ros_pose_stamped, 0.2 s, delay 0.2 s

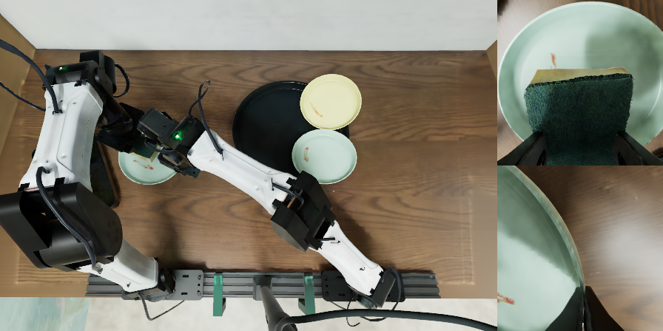R 302 217 96, 11 28 -95, -38 -88 -30, 3. L 335 317 166, 0 0 -100, 92 -39 0, 42. Camera 63 36 787, 32 0 -95, 1 -100 0
right_pose: {position: {x: 0.3017, y: 0.2169, z: 0.0959}, orientation: {x: -0.968, y: 0.198, z: -0.026, w: 0.149}}
right_gripper: {position: 0.0027}
left_pose: {position: {x: 0.3350, y: 0.3171, z: 0.1659}, orientation: {x: -0.833, y: -0.554, z: 0.002, w: 0.000}}
left_gripper: {position: 0.0417}

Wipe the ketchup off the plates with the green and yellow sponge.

right_gripper: {position: 0.0000}
left_pose: {position: {x: 0.3393, y: 0.3152, z: 0.1675}, orientation: {x: -0.834, y: -0.552, z: 0.005, w: 0.000}}
left_gripper: {position: 0.0311}
